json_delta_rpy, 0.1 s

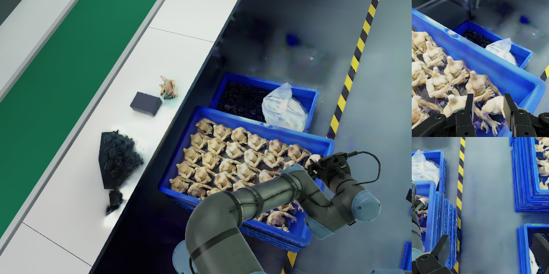R 371 -312 1012, 47 0 -88, 1 -100 0, 88. L 482 -40 734, 55 48 -68, 64 -77 -1, 35. Camera 77 -2 1803, 30 33 -89, 39 -90 -20

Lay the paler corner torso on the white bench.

{"left": {"position": {"x": 2.5, "y": -9.4, "z": -8.3}, "rotation": {"roll": 0.0, "pitch": -0.4, "yaw": 0.8}, "grip": 0.33}}
